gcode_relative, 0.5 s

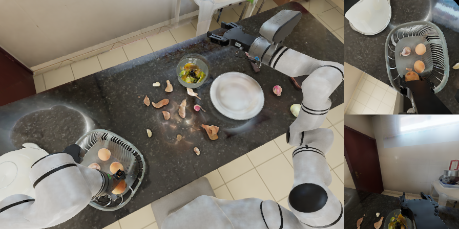R 528 -320 233, 93 26 -26, 27 -96 -1, 62. L 240 185 51, -3 7 -100, 46 -89 -7, 54. Camera 180 11 645, 32 -15 -93, -43 -90 0

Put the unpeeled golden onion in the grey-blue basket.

T2 G91 G1 X-0.7 Y1.1 Z-11.3 A-0.2 B0.1 C0.0 S62.0
